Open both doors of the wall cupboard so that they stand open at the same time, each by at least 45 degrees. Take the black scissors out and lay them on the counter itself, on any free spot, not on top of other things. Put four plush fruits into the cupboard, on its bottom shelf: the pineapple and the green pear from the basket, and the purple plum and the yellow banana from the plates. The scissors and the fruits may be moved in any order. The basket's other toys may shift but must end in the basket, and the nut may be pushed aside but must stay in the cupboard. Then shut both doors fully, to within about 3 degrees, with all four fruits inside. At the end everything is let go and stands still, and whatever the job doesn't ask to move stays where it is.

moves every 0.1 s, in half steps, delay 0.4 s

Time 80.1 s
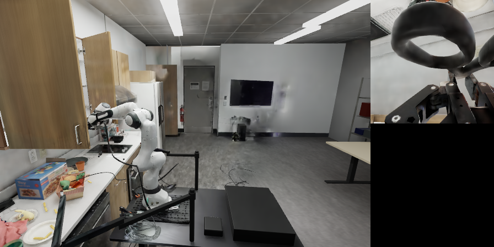C513 R272612656432565534456500410020e414567573

R510578524502508501490
R510580524502508501490
R511590526502508501490
R513572521501508502490
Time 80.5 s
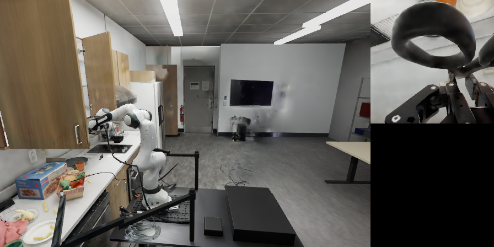C513 R271624660432565534455500411020e411568577

R512576522501508502490
R512580522499510502490
R512588522499510502490
R513572519499508502490
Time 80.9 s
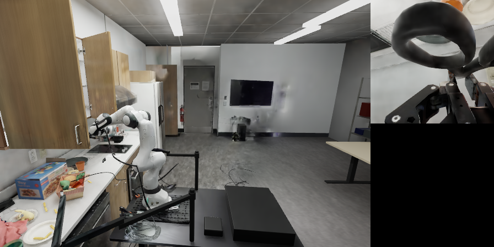C513 R271635663433565535454501411020e407570581

R511574518501508502490
R512578516501508502490
R513586519499508502490
R514570510499508504490
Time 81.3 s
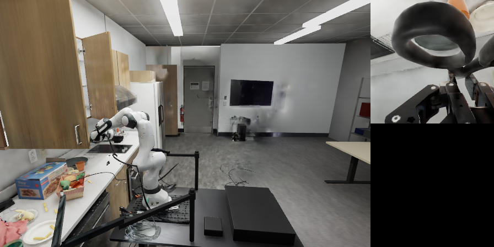C513 R270647667434566537452501412020e403573586

R513572512499508504490
R512576514499508504490
R514586515499508502490
R514568510501506502490
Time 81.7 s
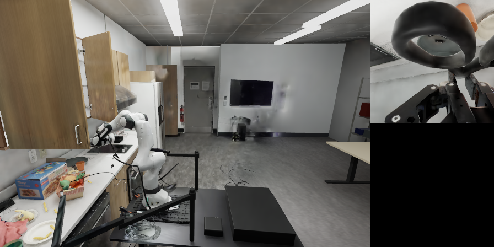C513 R271658670435566538451501413020e399576590

R511570512501506504490
R510572514501508504490
R511582518499508504490
R509564513499508504490
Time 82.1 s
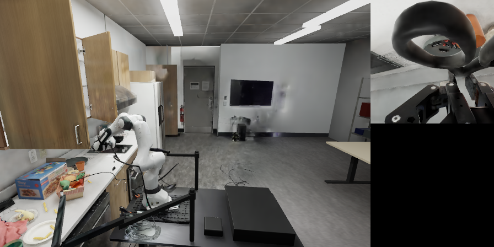C513 R271670673436566539449502414020e394580594

R506566514499506504490
R503568518500508506490
R504578520500508506490
R503562518500506506490
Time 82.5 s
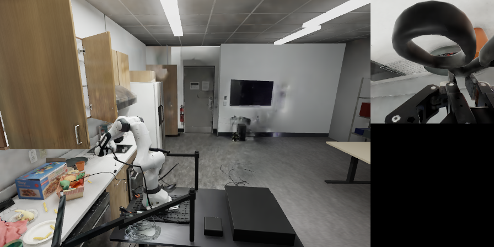C513 R273680674437566541447502415020e390584597

R502568515500506506490
R502570515500508506490
R504574516500508506490
R503560511500506506490
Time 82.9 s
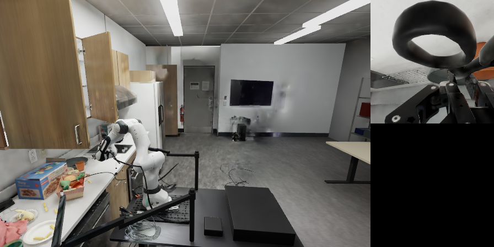C513 R274691676438567542446502416020e385590600

R501554511500506506490
R500544508500506506490
R500536508500506506490
R500530506500506506490
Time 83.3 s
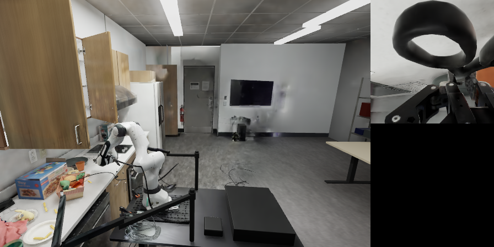C513 R274705678439567543444502417020e380597604

R501524504500506506490
R501518504500506506490
R501514504500504506490
R501510504500504506490
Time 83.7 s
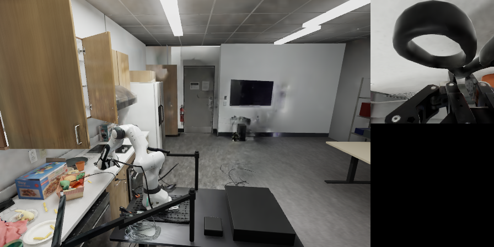C513 R274712679439567543444502417019e377603606

R503510503500506506490
R503510503500506506490
R503506503500504506490
R506504502499504504490
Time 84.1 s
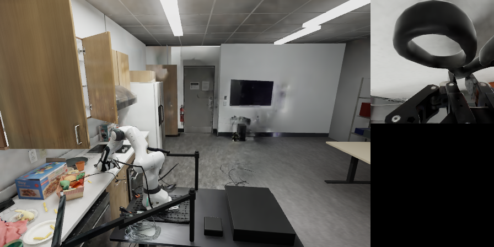C513 R274716679439567543444502417019e375606607

R506504502497504503490
R508504500
R508504500
R508504500
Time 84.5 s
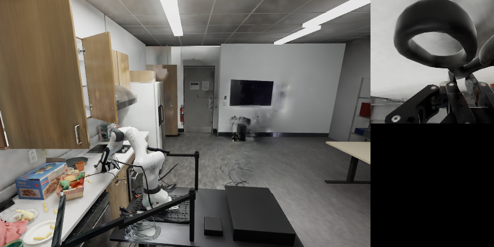C513 R274717680438565544444502417019e374607608

R509502498
R507502498
R505502497
R504500495
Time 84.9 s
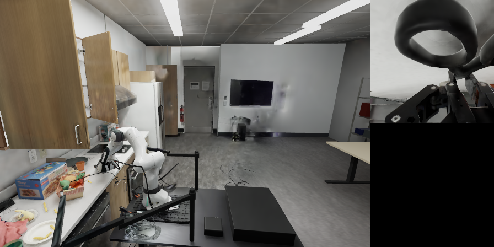C513 R274717680438565544443501418019e374608608

R504500495
R504500495
R504500495
R504500495500500500540
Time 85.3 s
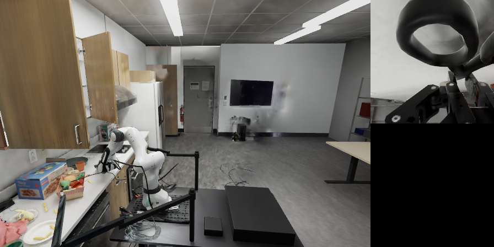C513 R274718680438565544442500419019e374608608

R504500495501500498540
R503498497501500498540
R500494500500500500540
R498492501502500501540
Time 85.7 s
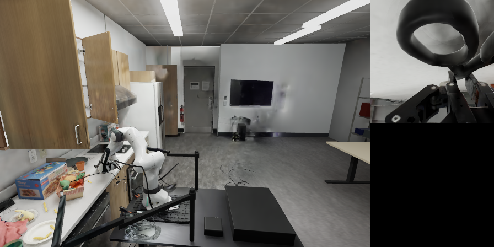C513 R274718680438565544442500419019e374608608

R499490504500502500535
R499492504500502500526
R499492504500502500517
R499494502500502500507
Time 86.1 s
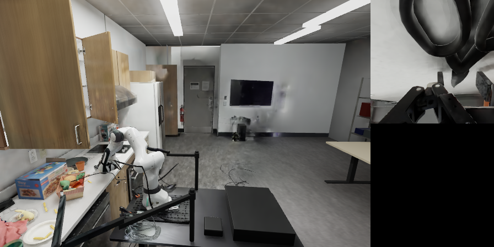C513 R275719679439566544442501418052e374608608

hold
hold
hold
hold
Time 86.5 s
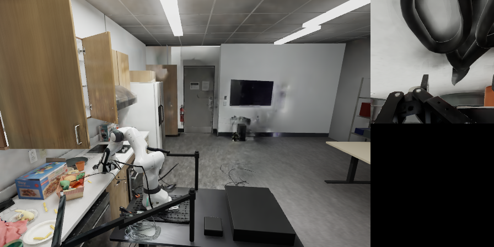C513 R275718680438565544442501418083e374608607

hold
hold
hold
R502490501
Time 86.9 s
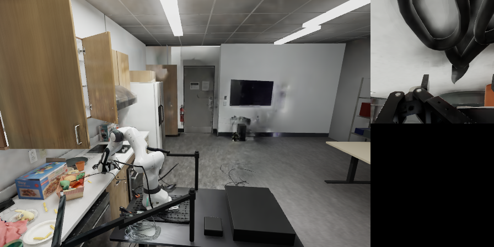C513 R274717680439565545442501419083e374607607

R501478502
R500442494499498498500
R499412483
R494392450495492490500
R493384419490488484500
R491386391487486479500
R493390377486484477500
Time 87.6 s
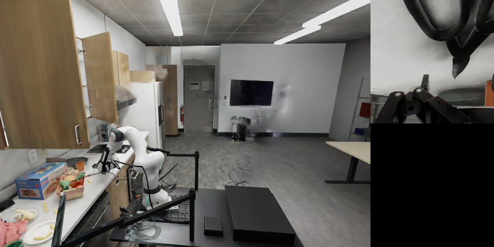C513 R273712680438565545441501419083e375603605

R495398371486484477500
R498406374486484477500
R501422387487486479500
R503438401489488480500
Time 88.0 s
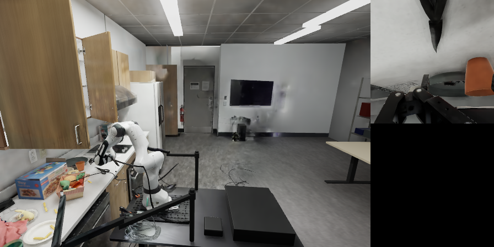C513 R270698671440570539446501416083e380593598

R501448408491488483500
R498460410493488483500
R494466408494486484500
R494470408494486484500
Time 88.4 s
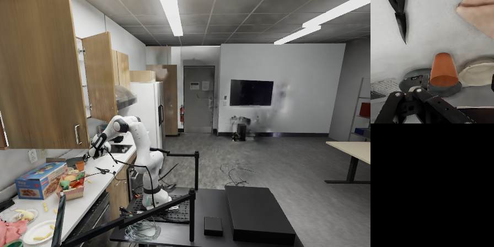C513 R267682651447580528454501411083e389580587

R493474406494486486500
R493478406496486486500
R492482408496484486500
R492490408498484487500
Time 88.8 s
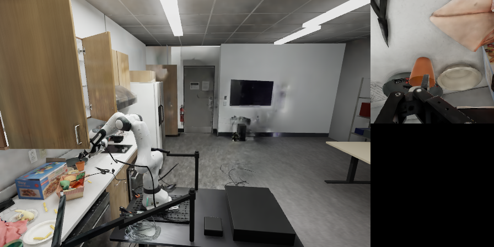C513 R267677636452585521460500408083e394576581

R492496408498484487500
R492500410500484487500
R492504410500484487500
R491506412502484488500
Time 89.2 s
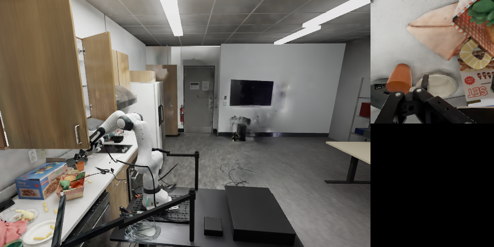C513 R266675621457589514468499405083e396574578

R491508412502484488500
R491508412501484490500
R489508413501486490500
R489508419500488492500
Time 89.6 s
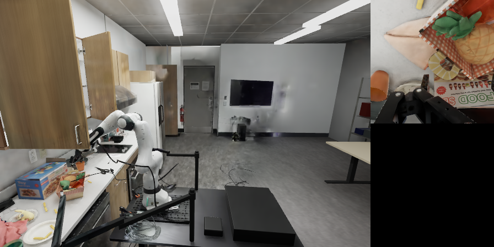C513 R266676606462592509476499403083e397573575

R488504444502492494500
R487504454504494495500
R486504464503496497500
R483506466503496497500
